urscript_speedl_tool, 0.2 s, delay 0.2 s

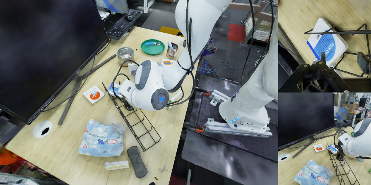R -89 614 413, -46 72 52, 14 64 -76, 58. Camera 684, 0 82 58, 100 0 0

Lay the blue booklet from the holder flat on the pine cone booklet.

speedl(in_tool([-0.001, 0.000, -0.002, 0.00, 0.00, 0.00]), a=5)
rq_move(87)
